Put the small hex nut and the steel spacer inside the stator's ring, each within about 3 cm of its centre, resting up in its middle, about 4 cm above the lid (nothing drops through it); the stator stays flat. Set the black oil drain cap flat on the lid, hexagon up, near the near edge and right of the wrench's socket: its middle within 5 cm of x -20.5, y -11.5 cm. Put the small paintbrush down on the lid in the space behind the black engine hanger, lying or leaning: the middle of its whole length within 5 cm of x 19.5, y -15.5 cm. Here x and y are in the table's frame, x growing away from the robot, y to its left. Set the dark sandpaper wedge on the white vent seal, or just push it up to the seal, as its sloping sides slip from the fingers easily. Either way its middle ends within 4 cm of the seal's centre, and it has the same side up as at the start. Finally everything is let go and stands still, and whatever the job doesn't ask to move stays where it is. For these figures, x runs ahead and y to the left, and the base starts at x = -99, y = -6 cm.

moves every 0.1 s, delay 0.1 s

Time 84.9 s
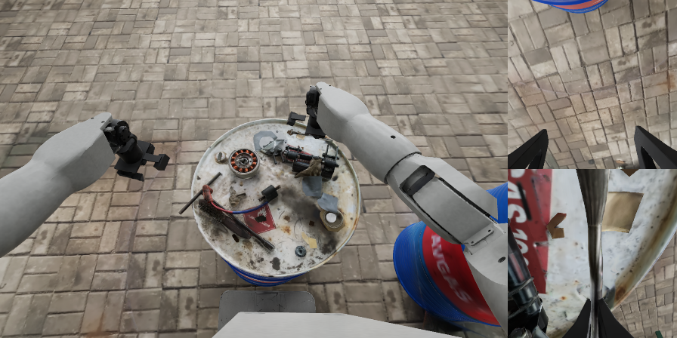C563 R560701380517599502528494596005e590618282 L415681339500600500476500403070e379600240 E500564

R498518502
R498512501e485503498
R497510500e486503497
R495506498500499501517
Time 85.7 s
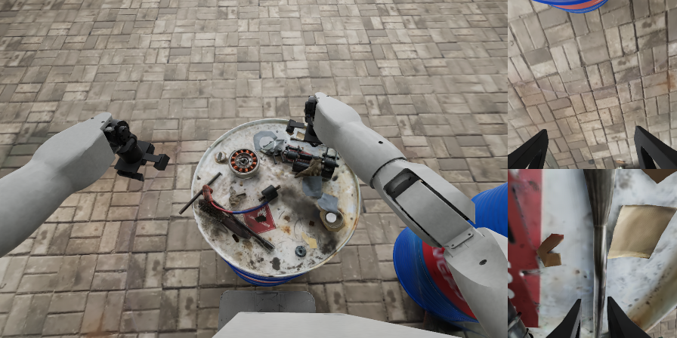C563 R561708381516599502528493596020e584620281 L415681339500600500476500403070e379600240 E500564

R498498500
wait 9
R498482499
R496465499
R501449494500495502518
R513441489500492503518
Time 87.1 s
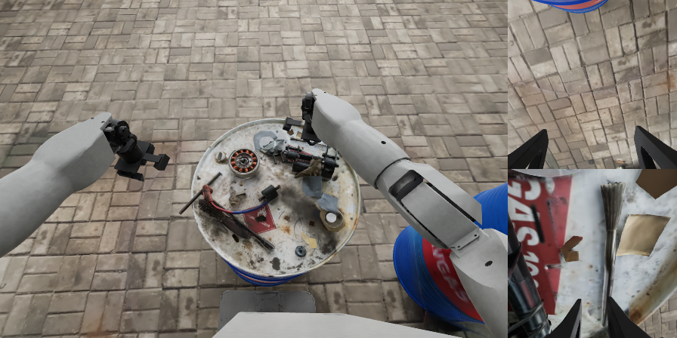C563 R555698378513599501526495597028e591619280 L415681339500600500476500403070e379600240 E500564

R535451473500488505532
R551464460499486506524
R561482442497484507522e583500448
R568490431495482507511e586496439
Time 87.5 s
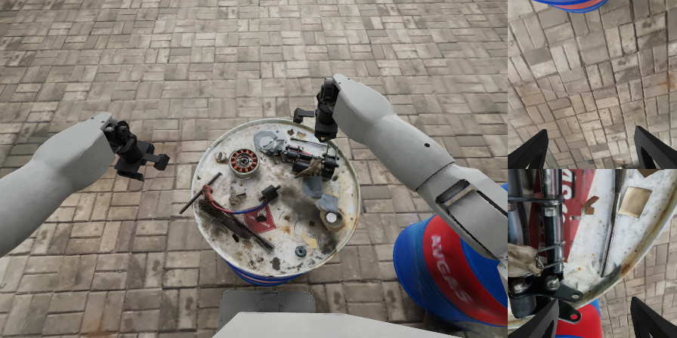C563 R566682371506600504513496599063e611618272 L415681339500600500476500403070e379600240 E500564

R566493431496485505506e580492440
R565492434497488504500e575486442
R550492452498492502500e555486457
R534495469499495501500e536489472
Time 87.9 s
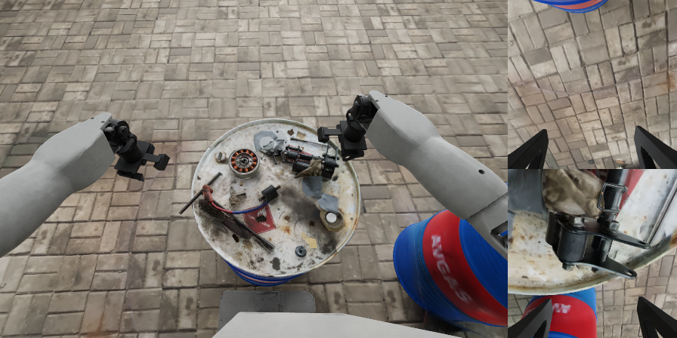C563 R581681353500600500500500600068e629617259 L415681339500600500476500403070e379600240 E500564

R519498485e517493487
R504499496
R496497500
R498498500
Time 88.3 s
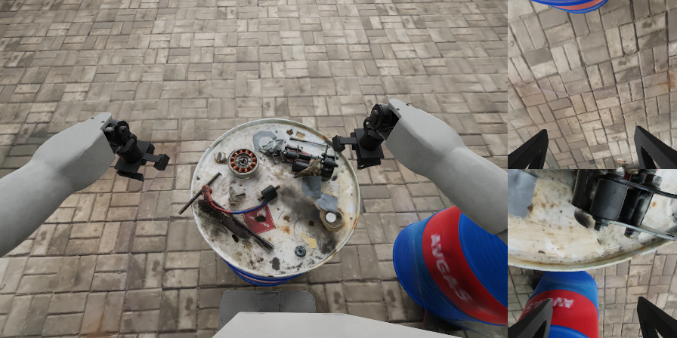C563 R586681349500600500498500600068e636615254 L415681339500600500476500403070e379600240 E500564

R499498500
R500498500
R501498500
R500498500
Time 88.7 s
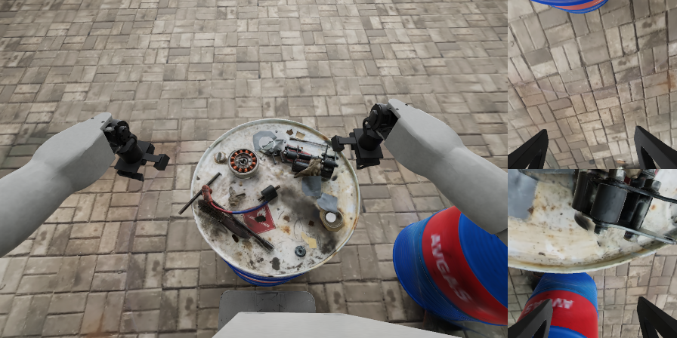C563 R586681349500600500498500600068e636616254 L415681339500600500476500403070e379600240 E500564

hold
R500498500
hold
R500498500
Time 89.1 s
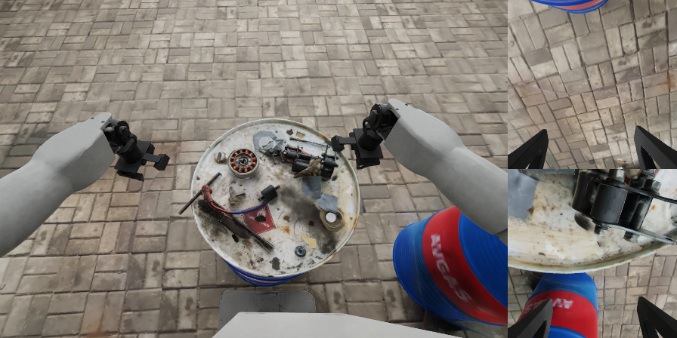C563 R586681349500600500498500600068e636616254 L415681339500600500476500403070e379600240 E500564

hold
hold
R501498500
hold
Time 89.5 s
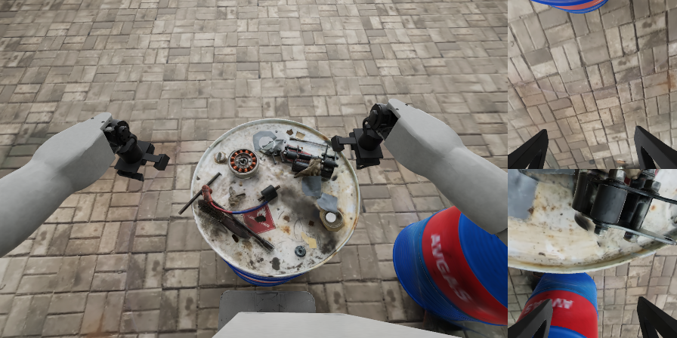C563 R586681349500600500498500600068e636616254 L415681339500600500476500403070e379600240 E500564

hold
hold
hold
hold
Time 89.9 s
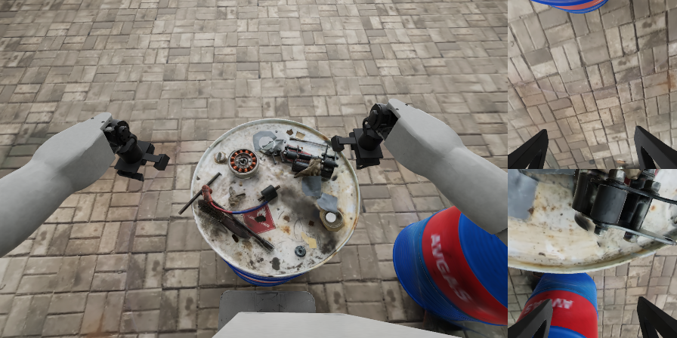C563 R586681349500600500498500600068e636616254 L415681339500600500476500403070e379600240 E500564

done
